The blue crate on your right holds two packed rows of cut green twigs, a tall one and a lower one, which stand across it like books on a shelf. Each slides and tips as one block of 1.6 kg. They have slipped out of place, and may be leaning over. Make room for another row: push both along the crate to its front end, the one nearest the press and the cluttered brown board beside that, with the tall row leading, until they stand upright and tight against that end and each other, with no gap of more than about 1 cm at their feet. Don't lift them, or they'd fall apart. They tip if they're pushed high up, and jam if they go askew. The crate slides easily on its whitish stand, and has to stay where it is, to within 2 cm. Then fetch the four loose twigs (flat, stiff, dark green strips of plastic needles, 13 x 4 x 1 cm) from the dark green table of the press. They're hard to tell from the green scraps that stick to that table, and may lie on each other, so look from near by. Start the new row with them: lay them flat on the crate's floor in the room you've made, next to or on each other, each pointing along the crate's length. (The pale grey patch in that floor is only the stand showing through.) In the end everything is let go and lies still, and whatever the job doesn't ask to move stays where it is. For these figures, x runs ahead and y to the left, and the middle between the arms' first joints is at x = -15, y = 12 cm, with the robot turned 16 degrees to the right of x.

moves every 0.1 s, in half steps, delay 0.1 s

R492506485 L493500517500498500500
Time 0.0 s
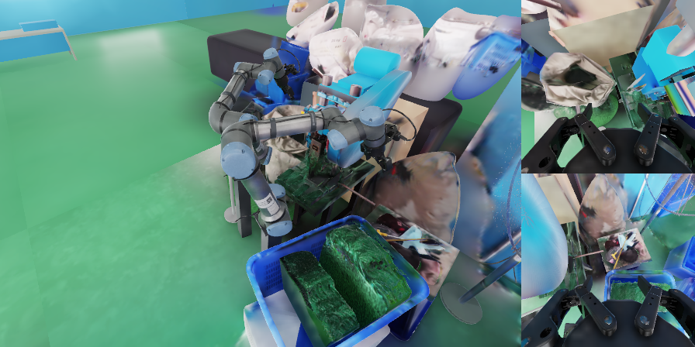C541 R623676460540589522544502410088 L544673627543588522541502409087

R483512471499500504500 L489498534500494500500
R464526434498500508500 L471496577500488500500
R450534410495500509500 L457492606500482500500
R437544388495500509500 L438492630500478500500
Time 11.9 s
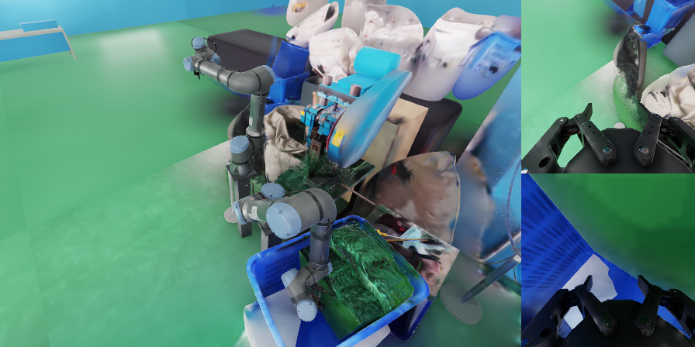C541 R557828386521583551588506454088 L401673701495588548600502507087

R505502505
R503500503
R503500503
R503500503
R503500503
R503500503
R503500503
R507500506
R512498509504498501500
R521498516
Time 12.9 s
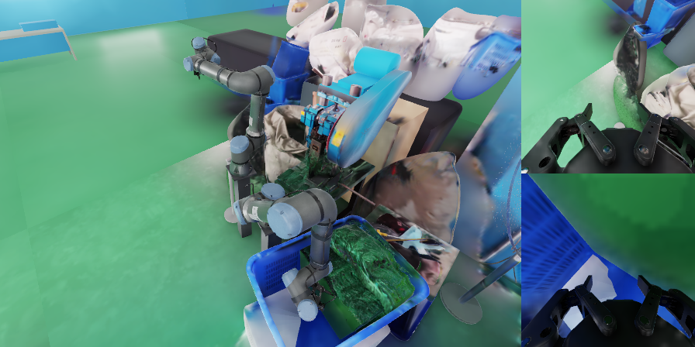C541 R558828387521583551588506454088 L401673701495588548600502507087

R524496519505498504500
R528496520
R526494519506498502500
R528494518
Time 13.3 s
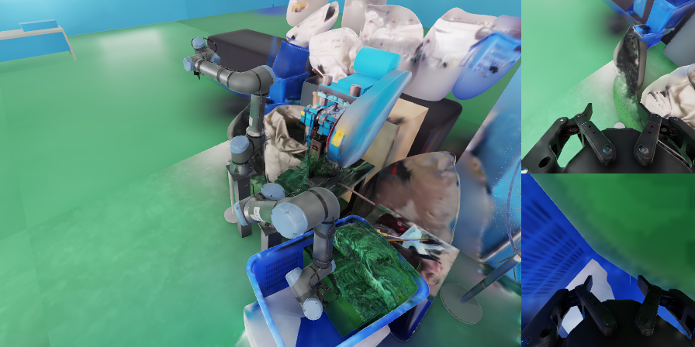C541 R562828390519582554589509455088 L401673701495588548600502507087

R528494518504498501500
R526496518504500501500
R524496517
R518496511504500501500
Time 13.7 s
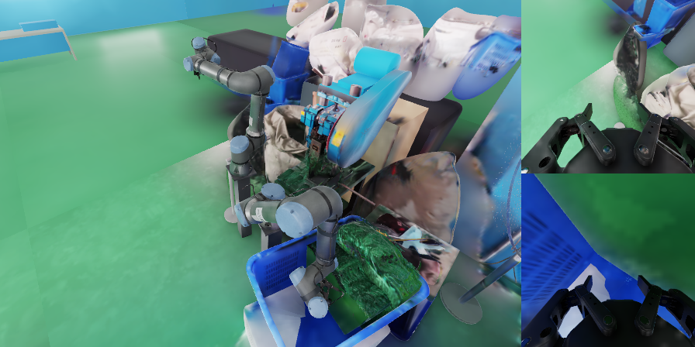C541 R566827393518581556589511456088 L401673701495588548600502507087

R514498508
R505498504
R503500503
hold
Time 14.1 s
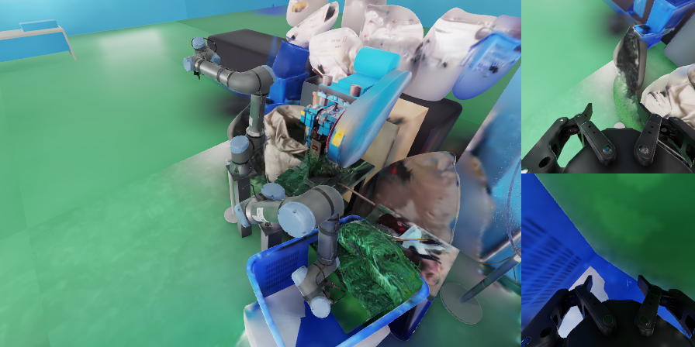C541 R568827394517581557589512456088 L401673701495588548600502507087

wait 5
R505500504
R505500504
R507502504
R507502504
R509504505
R507502504
